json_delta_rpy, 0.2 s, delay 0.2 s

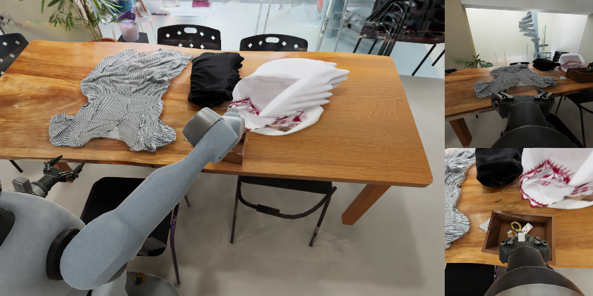R 653 -373 31, 37 13 -92, 6 -99 -11, 26. L 426 219 105, 96 -13 -25, -14 -99 -3, 103. Camera -118 -487 1035, 60 10 -80, 17 -99 0

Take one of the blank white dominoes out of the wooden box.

{"right": {"position": {"x": 0.0, "y": 0.1, "z": 0.4}, "grip": 0.13}, "left": {"grip": 0.97}}
